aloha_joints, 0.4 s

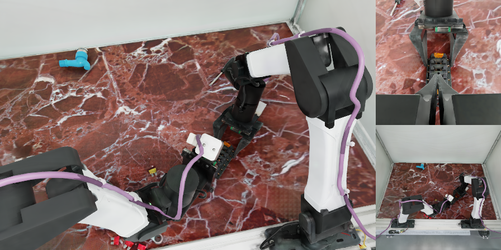R joints 9 118 71 -56 -17 52, 266 -184 10, -26 25 -93, 70 72 0, 53. L joints -74 114 43 61 -30 -5, 210 -129 82, 71 -68 -17, -69 -72 0, 0. Camera -118 -3 724, 55 -11 -83, -19 -98 0
[-1.297, 1.996, 0.747, 1.056, -0.524, -0.094, 0.00, 0.163, 2.054, 1.237, -0.977, -0.296, 0.904, 0.58]

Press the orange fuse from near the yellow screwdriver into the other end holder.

[-1.297, 2.054, 0.743, 1.081, -0.520, -0.111, 0.00, 0.163, 2.094, 1.224, -0.901, -0.192, 0.903, 0.13]
